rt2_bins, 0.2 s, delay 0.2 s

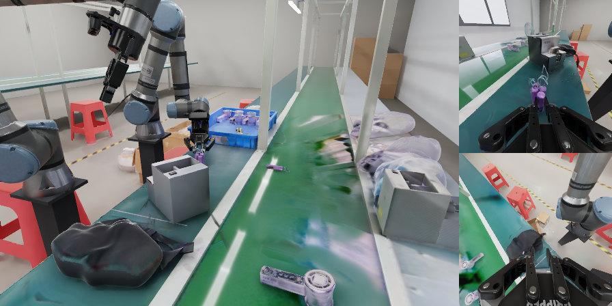R 330 -350 349, -21 -44 -87, -74 65 -15, 31. L 392 52 51, 30 -81 -50, -94 -34 -1, 17. Camera 835 -917 477, -29 89 -36, 95 31 1

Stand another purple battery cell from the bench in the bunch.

0 128 128 128 128 128 128 163 128 128 128 128 128 128 166
